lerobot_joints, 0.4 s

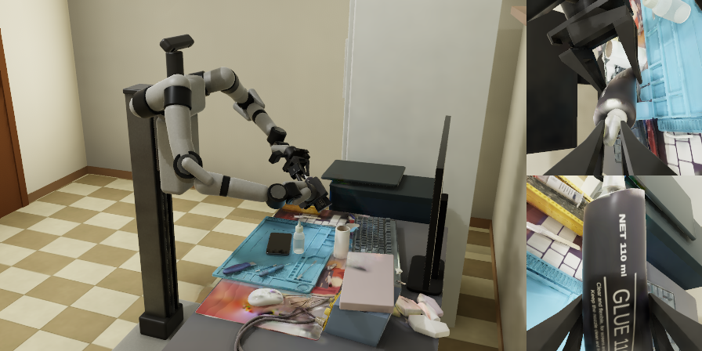R joints -22 26 -28 -79 -14 -37 -54, 509 -5 148, 12 87 -47, 75 22 62, 48. L joints -13 66 -42 -129 -30 3 -8, 449 59 194, 64 -67 -39, -47 6 -88, 12. Camera 900 -1663 843, -31 89 -34, 94 33 0
{"right_j1.pos": -22.1, "right_j2.pos": 26.2, "right_j3.pos": -27.7, "right_j4.pos": -78.5, "right_j5.pos": -14.1, "right_j6.pos": -36.6, "right_j7.pos": -54.0, "right_grip.pos": 54, "left_j1.pos": -13.3, "left_j2.pos": 65.6, "left_j3.pos": -41.9, "left_j4.pos": -129.0, "left_j5.pos": -30.2, "left_j6.pos": 2.5, "left_j7.pos": -8.0, "left_grip.pos": 14}

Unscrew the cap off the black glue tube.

{"right_j1.pos": -22.2, "right_j2.pos": 26.2, "right_j3.pos": -28.0, "right_j4.pos": -78.8, "right_j5.pos": -14.5, "right_j6.pos": -36.7, "right_j7.pos": -54.1, "right_grip.pos": 7, "left_j1.pos": -8.6, "left_j2.pos": 65.0, "left_j3.pos": -35.8, "left_j4.pos": -133.7, "left_j5.pos": 20.1, "left_j6.pos": 13.3, "left_j7.pos": -4.7, "left_grip.pos": 0}
